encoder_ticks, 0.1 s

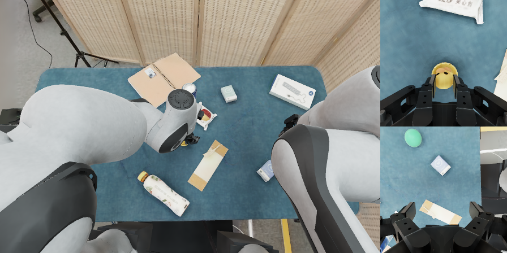R joints 0 -41 1 -154 0 113 46, 329 -244 308, 1 -1 -100, -100 0 -1, 85. L joints -12 16 -13 -142 9 157 -55, 424 43 46, 0 0 -100, -37 -93 0, 26. Camera 160 3 840, 38 2 -93, 10 -100 2
2051,1578,2059,297,2051,3335,2569,85,1916,2225,1902,428,2147,3839,1420,26

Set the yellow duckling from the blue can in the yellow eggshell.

2051,1578,2059,297,2051,3335,2569,85,1908,2229,1909,433,2151,3838,1416,0
